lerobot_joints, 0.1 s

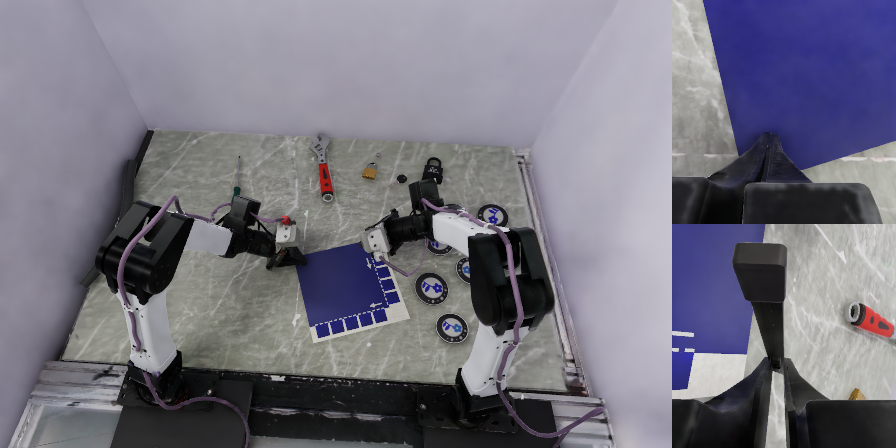R joints 14 108 62 -18 -48 -108, 382 -98 66, 10 80 -59, 67 38 63, 9. L joints -18 114 50 9 60 50, 319 62 20, 2 -92 -40, -100 -2 -1, 0. Camera -133 -42 920, 53 3 -85, 6 -100 1
{"right_j1.pos": 14.3, "right_j2.pos": 108.0, "right_j3.pos": 62.5, "right_j4.pos": -17.9, "right_j5.pos": -48.5, "right_j6.pos": -107.8, "right_grip.pos": 11, "left_j1.pos": -17.7, "left_j2.pos": 113.6, "left_j3.pos": 49.8, "left_j4.pos": 9.4, "left_j5.pos": 59.7, "left_j6.pos": 50.2, "left_grip.pos": 0}

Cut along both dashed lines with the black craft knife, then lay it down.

{"right_j1.pos": 13.7, "right_j2.pos": 108.5, "right_j3.pos": 62.8, "right_j4.pos": -16.1, "right_j5.pos": -55.6, "right_j6.pos": -115.0, "right_grip.pos": 0, "left_j1.pos": -17.3, "left_j2.pos": 115.0, "left_j3.pos": 49.5, "left_j4.pos": 6.2, "left_j5.pos": 56.5, "left_j6.pos": 50.6, "left_grip.pos": 0}
